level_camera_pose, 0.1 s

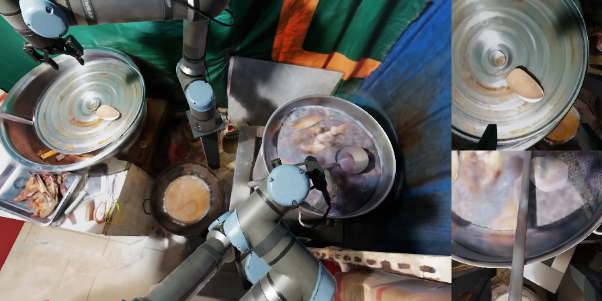R 183 689 158, 24 95 22, 32 13 -94, 88. L -526 592 541, -1 100 5, 97 -1 22, 80. Camera 1749, 0 93 36, 100 0 0
R546672289524595522532513406088 L369648385499600505597499522080

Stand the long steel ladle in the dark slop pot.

R533678288512599510534506406088 L369648385499600505597500522080
